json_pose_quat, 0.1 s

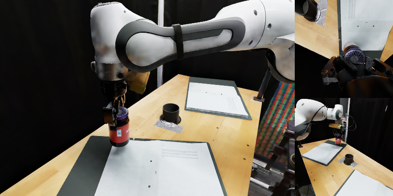R 708 401 140, 3 2 -100, -53 85 0, 71. Camera 358 661 474, 55 -67 -50, -77 -63 -1
{"arm": {"position": [0.708, 0.401, 0.140], "rotation": [0.020, -0.275, 0.961, 0.007], "gripper": 0.071}}

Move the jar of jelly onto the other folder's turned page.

{"arm": {"position": [0.703, 0.400, 0.118], "rotation": [0.026, -0.292, 0.956, 0.010], "gripper": 0.031}}
